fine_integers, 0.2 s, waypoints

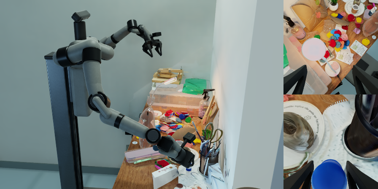R 552 -321 49, 45 55 -71, 76 -65 -1, 48. L 368 290 414, 44 -52 -73, -77 -64 0, 67. Camera 452 -1473 794, -9 93 -34, 100 10 0
55242,-32113,4930,-23885,-11022,-9855,4814,36839,29045,41376,24215,-11297,9503,6672

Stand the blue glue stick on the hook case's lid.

55233,-32260,4918,-23931,-11018,-9858,4339,36826,29041,41350,24211,-11297,9494,6684
